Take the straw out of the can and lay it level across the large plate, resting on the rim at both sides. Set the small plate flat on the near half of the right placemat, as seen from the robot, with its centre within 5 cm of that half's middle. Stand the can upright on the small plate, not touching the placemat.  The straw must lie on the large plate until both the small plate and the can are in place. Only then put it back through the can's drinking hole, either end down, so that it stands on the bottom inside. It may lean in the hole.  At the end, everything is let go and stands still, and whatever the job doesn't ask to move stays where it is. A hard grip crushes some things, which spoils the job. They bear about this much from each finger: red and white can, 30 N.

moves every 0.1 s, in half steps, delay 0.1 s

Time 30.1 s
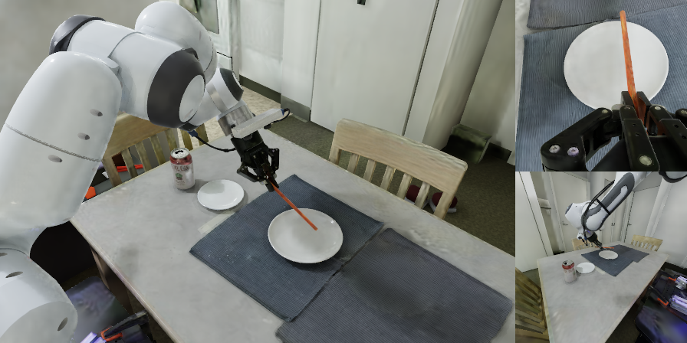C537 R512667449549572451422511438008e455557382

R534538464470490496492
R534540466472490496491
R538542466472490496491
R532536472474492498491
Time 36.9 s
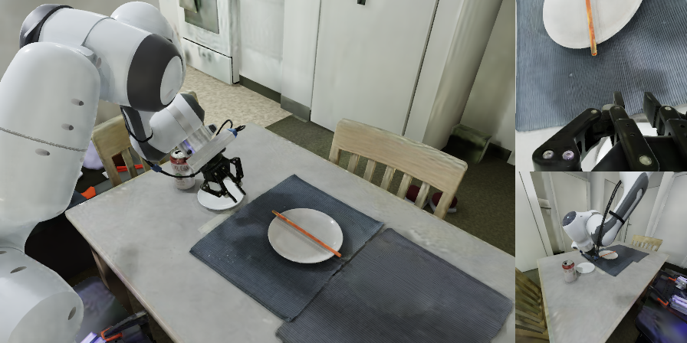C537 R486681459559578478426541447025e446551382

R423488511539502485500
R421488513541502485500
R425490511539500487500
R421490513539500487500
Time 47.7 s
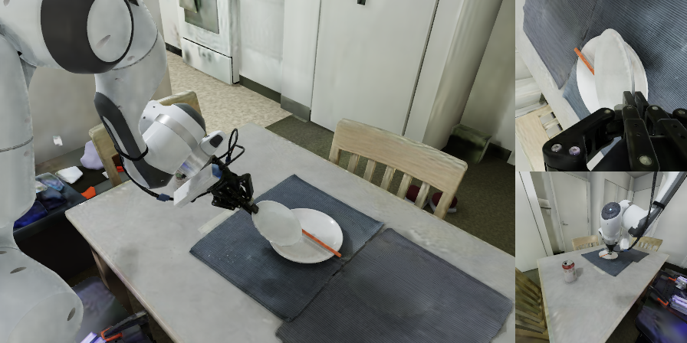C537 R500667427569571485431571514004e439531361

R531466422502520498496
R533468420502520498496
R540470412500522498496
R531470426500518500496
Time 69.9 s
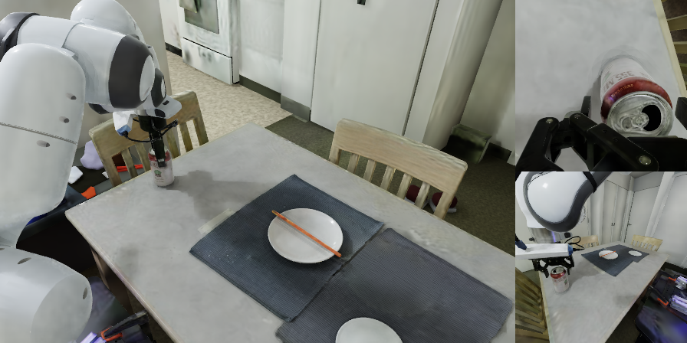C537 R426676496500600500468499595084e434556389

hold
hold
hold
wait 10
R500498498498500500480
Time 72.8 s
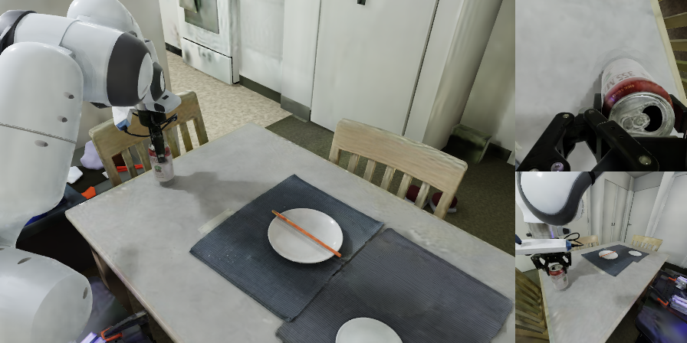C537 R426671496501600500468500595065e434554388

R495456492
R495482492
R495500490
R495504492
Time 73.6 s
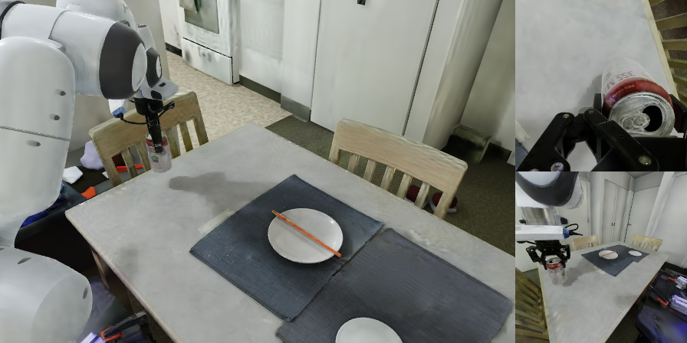C537 R426664496500600500468501595065e433551386

R500498498
hold
hold
hold
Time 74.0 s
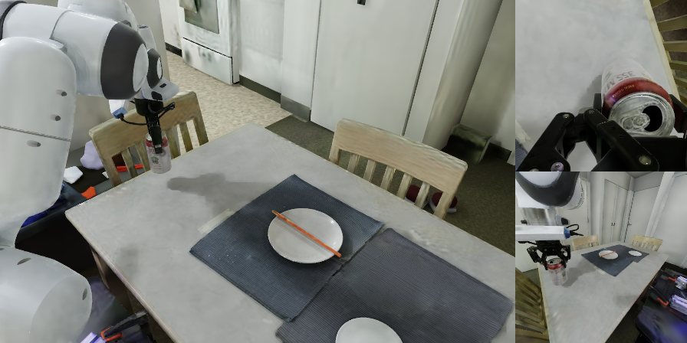C537 R426664495500600499468501595065e433550386

hold
R520498477502504498500
R541498457502506498500
R556496442502508500500
R567494432502510500500
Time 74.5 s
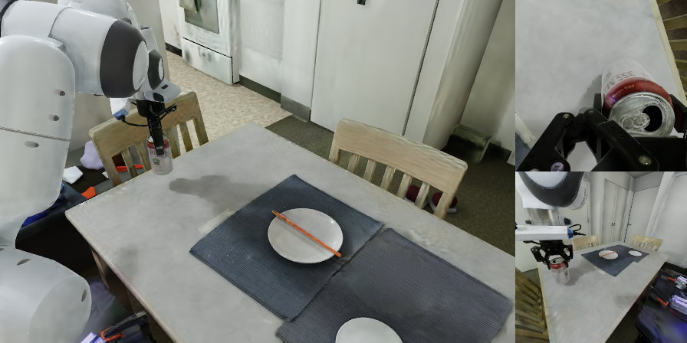C537 R428664492500600499469501595065e434549384

R569494428502510498500
R567494424504508498500
R548494441504506498500
R548494439504506498500
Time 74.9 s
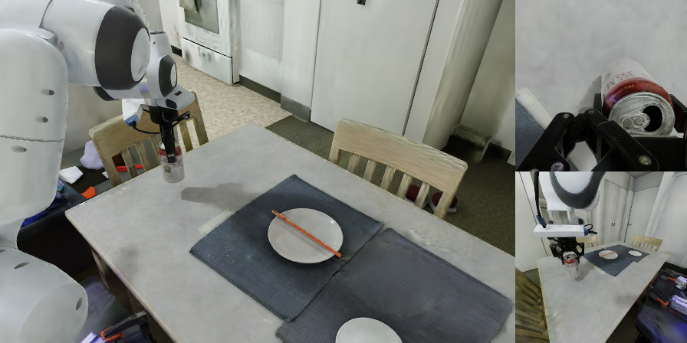C537 R439664482499600498473502596065e437542378

R552492439504506498500
R561494434504508498500
R554494447504506498500
R556494446504506498500
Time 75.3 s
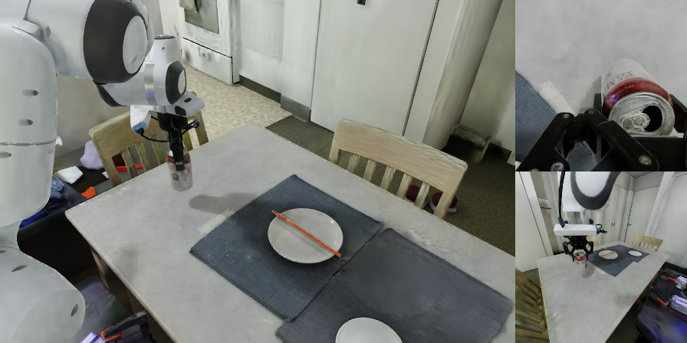C537 R446664473499600498477502597065e439537372

R556492444504508498500
R560492438506508498500
R549492449506506498500
R554492447504506498500
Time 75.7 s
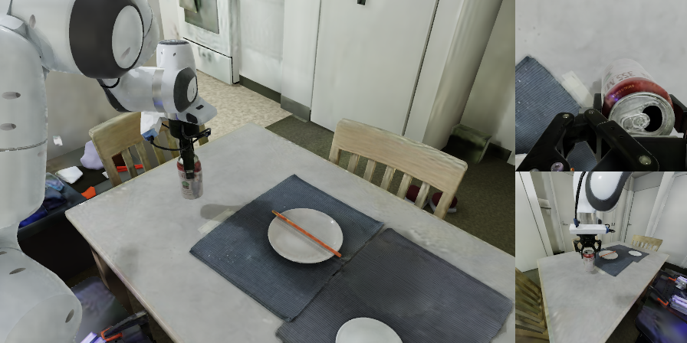C537 R455664464499600498481502598065e440534366

R556492446504506496500
R562492442504508496500
R551492453506506498500
R553492451506506498500
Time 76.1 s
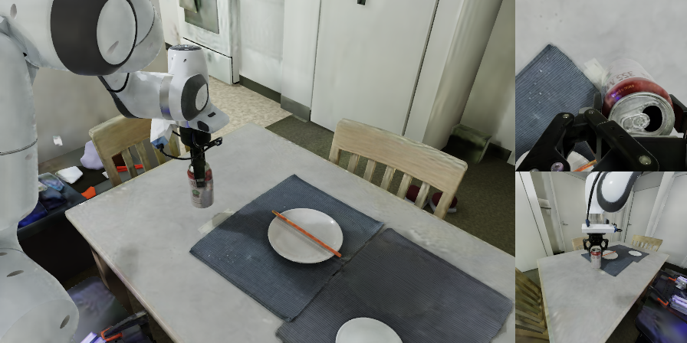C537 R463663454499600497485502599065e440530361

R555490450506506498500
R562490442504506498500
R551492455504506496500
R553492453504506496500
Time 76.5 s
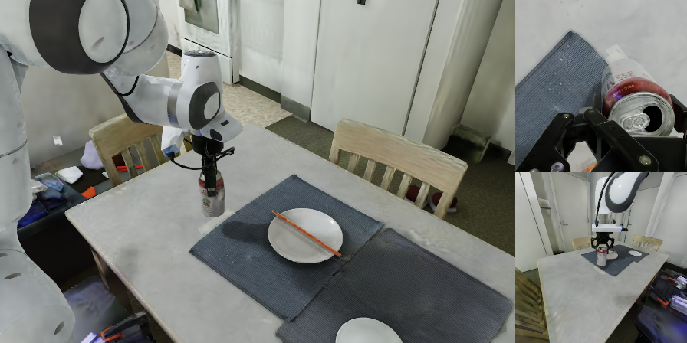C537 R471663445499600498488502599065e440528356

R555492452506506496500
R562492446506506498500
R553490457506506498500
R557490456504506498500
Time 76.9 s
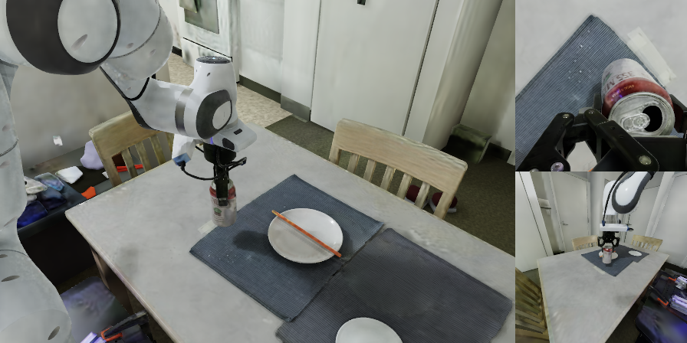C537 R479663436499600498492502600065e440526352

R557490454504506496500
R564490446504506496500
R555492458504506496500
R557492456504506496500
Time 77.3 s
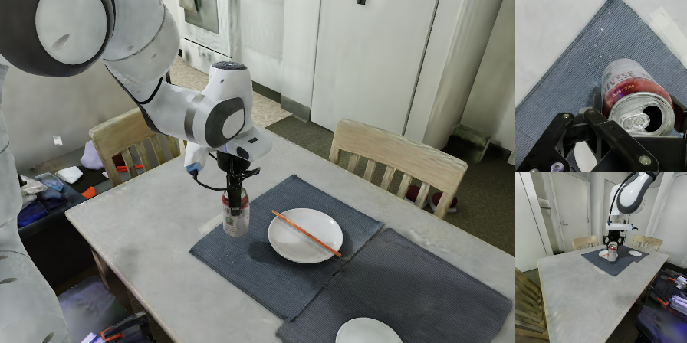C537 R488662427499600498496502600065e440525348

R559492454506506496500
R566492448506506496500
R557492460504504496500
R559490456504506496500
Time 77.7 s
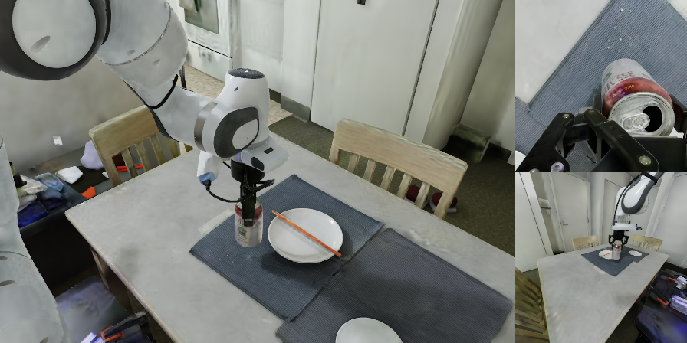C537 R496662418499600498500502600065e440524345

R561490456504506496500
R568490448504506496500
R557492460504504496500
R559492458504506496500
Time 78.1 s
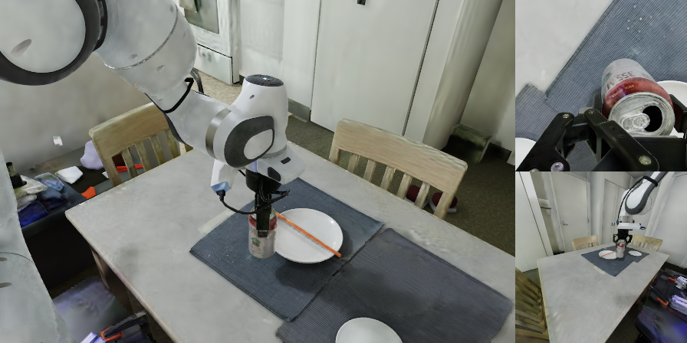C537 R504662409498600498504502600065e441523342

R563492456504506496500
R570492449504506496500
R561492458504504496500
R563492456502506496500
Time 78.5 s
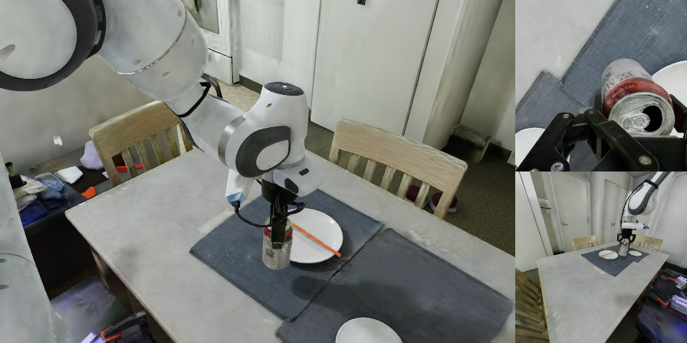C537 R512661400498600499507502600065e442523340

R565492454502506496500
R574492449502506496500
R565492460502504496500
R569492460502504496500
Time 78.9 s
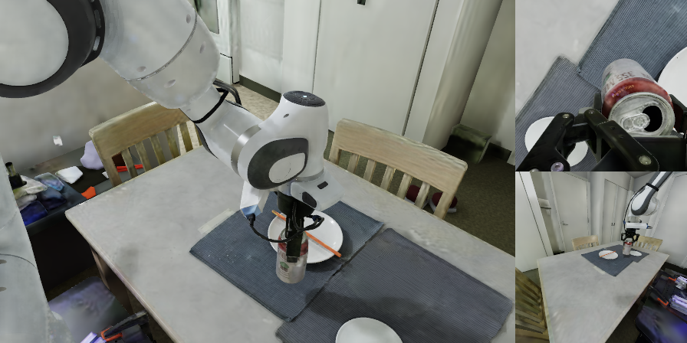C537 R519661391498600499511502599064e444523338

R575492459502506496500
R583492453502506496500
R575494463502506496500
R577496461502506498500
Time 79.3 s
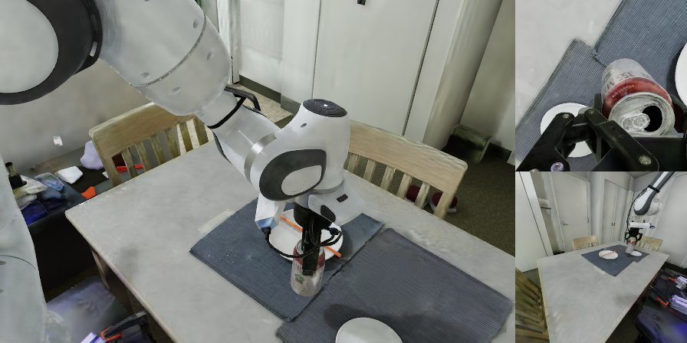C537 R527660382499600499515501599064e445523336

R579500459500506498500
R587502452500506500500
R577502461
R579504457500504500500
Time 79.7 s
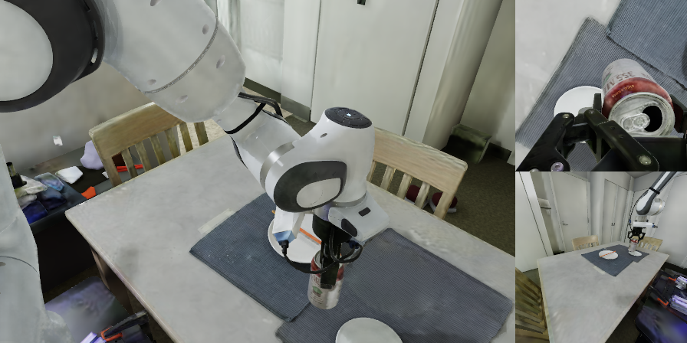C537 R535659374500600500519499598064e447523334

R579502453498506502500
R586502448498506502500
R575502457
R577512457498504502500
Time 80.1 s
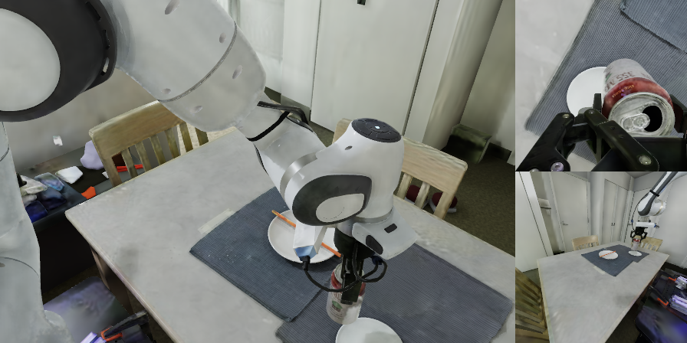C537 R543659365501600501522499597064e451525334

R577522455498506502500
R577530455498506502500
R571528463
R556538478
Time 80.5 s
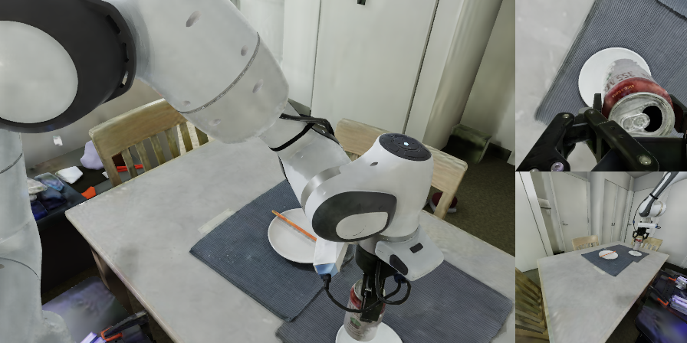C537 R550661357501600501526499597064e456527333

R542542495
R536544504
R534542508
R536536508
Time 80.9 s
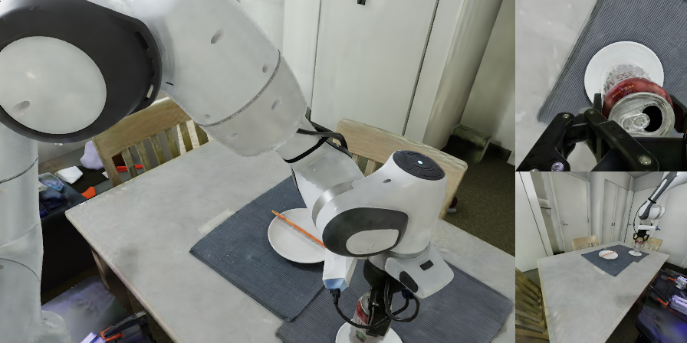C537 R552666354498600500527500596064e460529334

R536532508
R538528509
R536526508
R536526508
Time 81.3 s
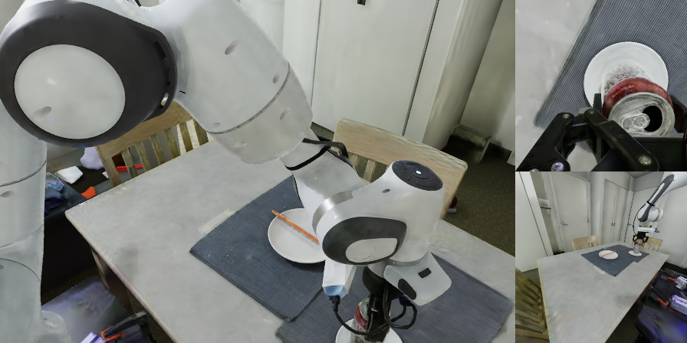C537 R552670354498600500527500596064e463531335

R536522508
R536518508
R536512508
R534510508
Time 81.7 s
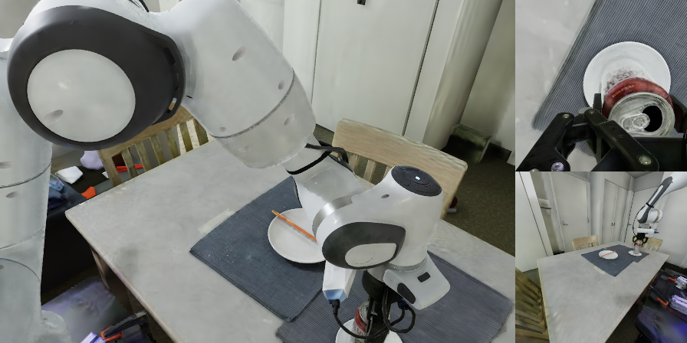C537 R553672354498600500527501596064e464532335

R534508508
R534508508
R528508508
R520508505
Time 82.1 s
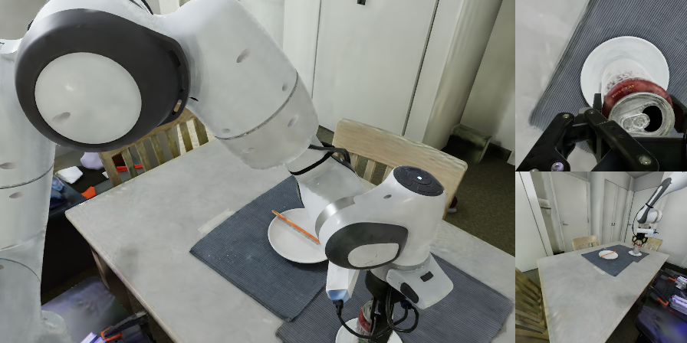C537 R555672354499600500526500596064e465533336

R510504505
R504502502
hold
R496496502
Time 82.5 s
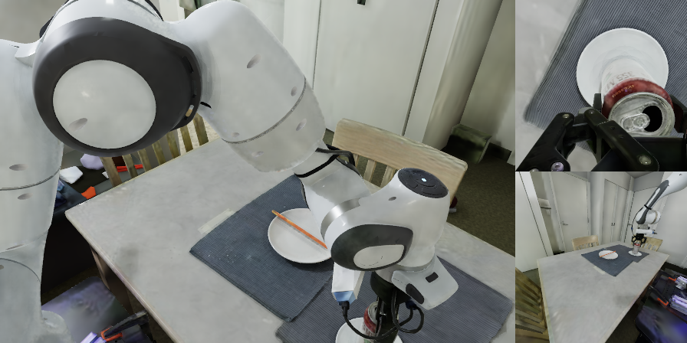C537 R557674355500600500526500597064e467534336

R496496502
R496496500
R496496500
R496496498
R496496498
R496496498
R496496498
R496496498
R496496498
R496498498
R494498498
R494500500
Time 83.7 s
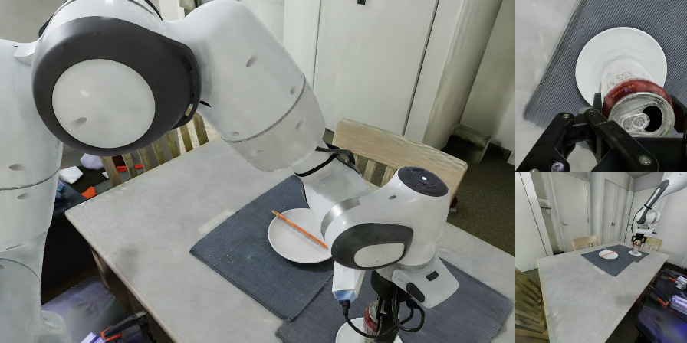C537 R558673355500600500526500597064e467534336

R494500500
R494500500
hold
hold
hold
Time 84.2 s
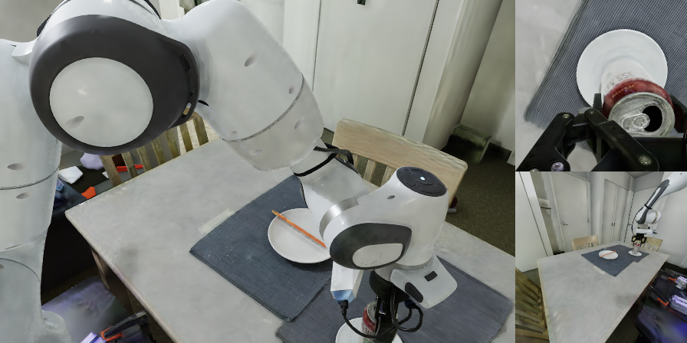C537 R557673355500600500526500597064e466534336

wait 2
R498504500
R494508500
R496508502
R498506502
R502504502500502500520
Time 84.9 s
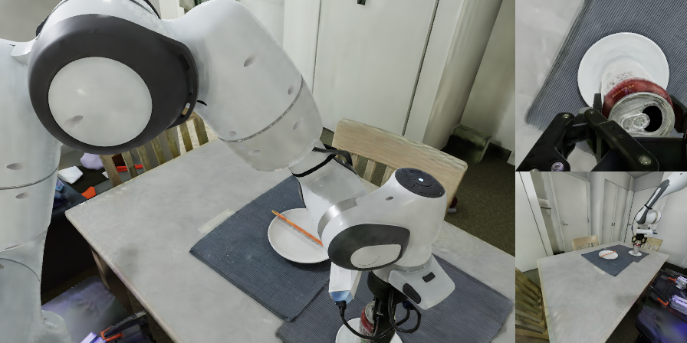C537 R556674355499600500526500597064e466534336

R504502502500502498520
R504502500500502498518
R504502500500500498508
R504502500
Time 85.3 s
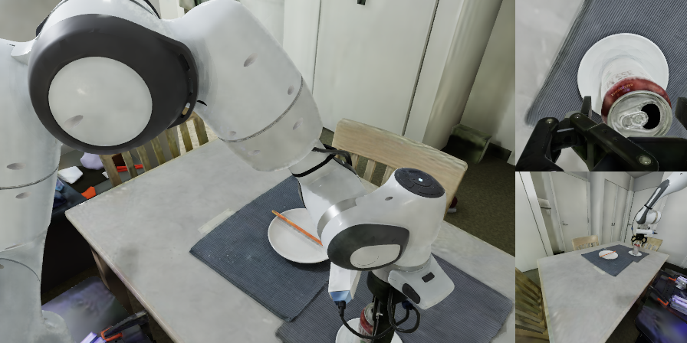C537 R556674355499600500526500597084e466534336

R502504500
hold
hold
hold
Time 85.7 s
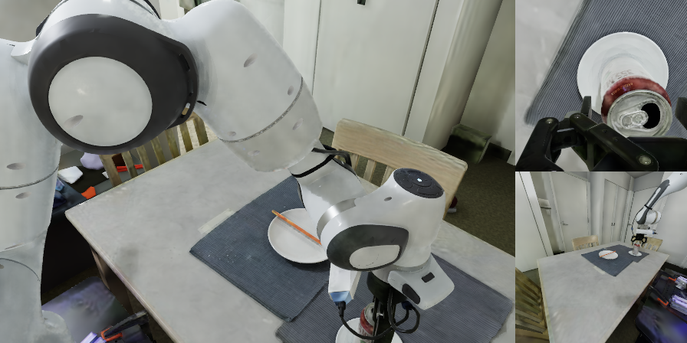C537 R556674355500600500526500597084e466534336

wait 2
R502470500
R502440500
R499398508502502504500
R491366511501504508500
